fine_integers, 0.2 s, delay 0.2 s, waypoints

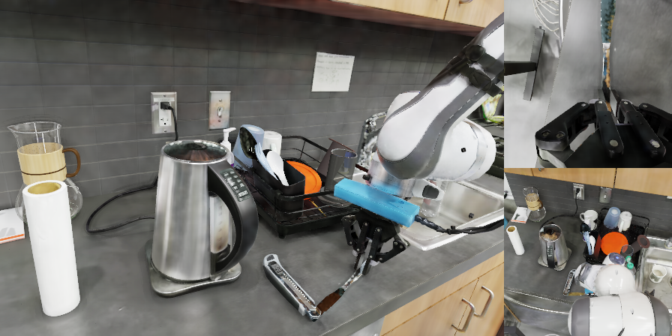R 392 78 14, -3 17 -98, 98 18 0, 15. Camera 99 577 417, 76 -54 -37, -55 -83 8
39184,7782,1412,-19192,-23053,-1722,1492

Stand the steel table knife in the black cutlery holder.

38892,7716,1451,-19131,-23099,-1667,3
